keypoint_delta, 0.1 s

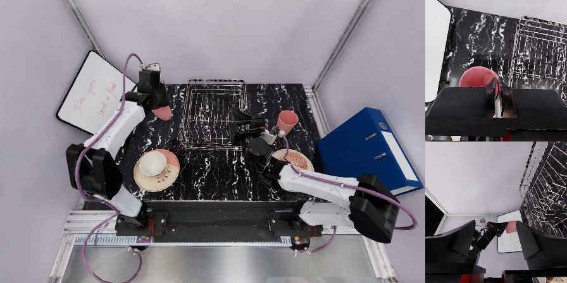R 71 567 431, -9 0 100, 0 100 0, 86. L -214 627 578, -2 60 80, 99 -11 11, 5. Camera 854, -1 86 51, 100 1 0

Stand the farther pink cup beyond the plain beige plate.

R499499500500494499498503500 L496549500469510493480502494
